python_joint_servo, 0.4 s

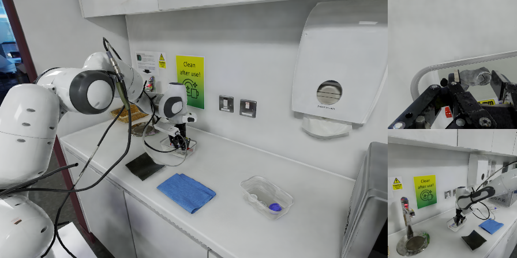R joints 13 30 0 -95 1 125 12, 656 163 14, 0 1 -100, -2 100 1, 45. Camera 46 -538 574, 65 63 -43, 69 -72 -2
arm.servo_j([0.234, 0.520, 0.007, -1.658, 0.019, 2.186, 0.205])
arm.gripper.move(0.045)

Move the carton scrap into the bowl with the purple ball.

arm.servo_j([0.236, 0.520, 0.004, -1.655, 0.007, 2.183, 0.212])
